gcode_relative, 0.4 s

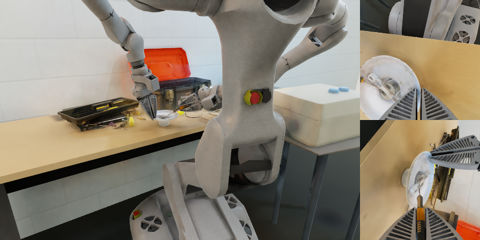R 508 -24 84, 67 61 -42, 19 41 89, 14. L 498 125 58, 8 -23 -97, -34 91 -24, 6. Camera -496 372 406, 88 -34 -34, -36 -93 0

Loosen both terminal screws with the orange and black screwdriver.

T1 G91 G1 X-2.0 Y-5.5 Z3.3 A3.4 B13.9 C-6.9 S0.0
T2 G91 G1 X0.0 Y0.0 Z0.0 A0.0 B0.0 C0.0 S0.0
